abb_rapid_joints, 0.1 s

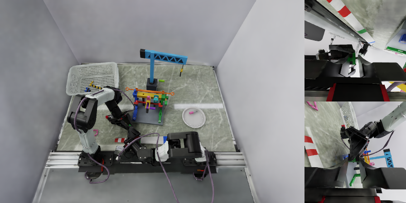R joints 91 115 40 73 50 -68, 143 109 121, 75 66 -3, 25 -25 94, 36. L joints -18 109 68 -84 39 -68, 164 114 111, -62 -46 -64, 76 -56 -33, 28. Camera -150 -2 952, 50 -2 -86, 0 -100 2
T_ROB_R: MoveAbsJ [90.8,115.1,40.1,73.2,49.7,-68.1], vmax, fine, tool0;
T_ROB_R: g_MoveTo 35.7;
T_ROB_L: MoveAbsJ [-18.2,109.0,68.4,-83.9,38.5,-67.9], vmax, fine, tool0;
T_ROB_L: g_MoveTo 28.4;

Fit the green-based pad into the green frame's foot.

T_ROB_R: g_MoveTo 0.0;
T_ROB_L: g_MoveTo 42.1;
